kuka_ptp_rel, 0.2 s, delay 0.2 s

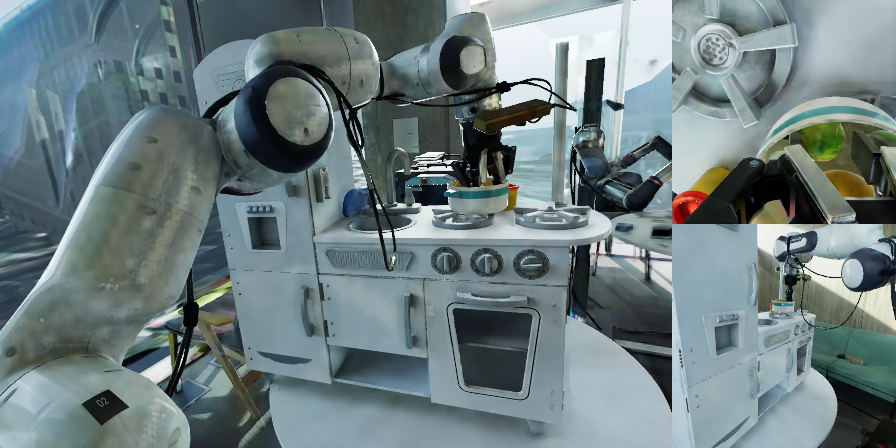R joints 4 36 -26 -54 13 96 -67, 738 -160 60, 12 -8 -99, -75 65 -15, 42. Camera -65 -359 220, 77 59 -24, 58 -81 -10

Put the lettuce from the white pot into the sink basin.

PTP_REL {A1 -0.13, A2 0.16, A3 0.09, A4 0.34, A5 0.02, A6 -0.26, A7 -0.03}
GRIP(37.6)
